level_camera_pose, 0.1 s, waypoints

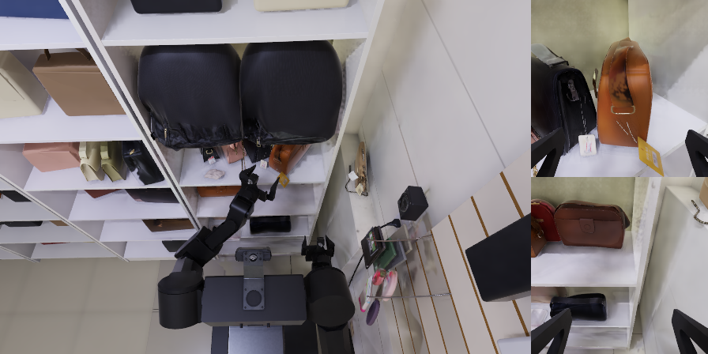R 183 1232 434, -2 34 94, 100 0 2, 84. L -20 974 595, 51 4 86, 86 5 -51, 99. Camera 1446, -2 86 51, 100 2 0
R546808358498534594600500502084 L495743399551504586586505449099

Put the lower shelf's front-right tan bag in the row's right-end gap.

done
